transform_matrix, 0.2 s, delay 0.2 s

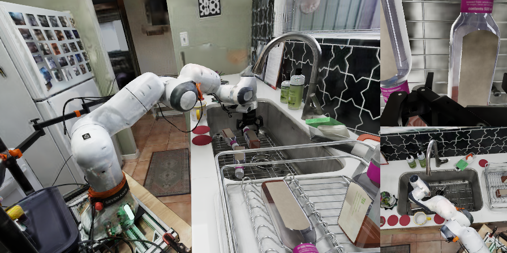R 776 -131 101, 1 -3 -100, 71 -71 3, 87. Camera -119 -617 675, 60 67 -44, 70 -71 -13
matrix: 0.708 0.706 0.012 0.776 0.706 -0.707 -0.033 -0.131 -0.015 0.032 -0.999 0.101; gripper: 0.087

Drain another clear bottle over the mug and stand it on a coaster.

matrix: 0.707 0.707 0.025 0.790 0.708 -0.706 -0.030 -0.134 -0.004 0.039 -0.999 0.050; gripper: 0.088
